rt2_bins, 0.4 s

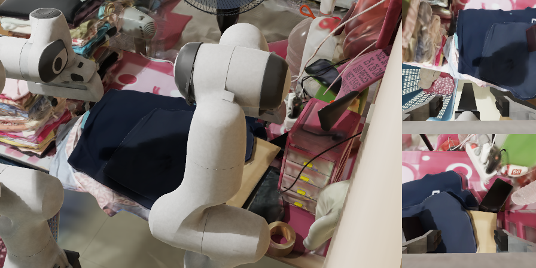R 538 -257 155, 16 -5 -99, -21 -98 2, 77. L 327 225 313, -1 -1 -100, 2 -100 1, 78. Camera -580 -341 1228, 68 15 -72, 22 -98 0

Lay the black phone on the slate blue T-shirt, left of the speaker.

0 142 100 108 107 119 77 0 128 128 128 128 128 128 0
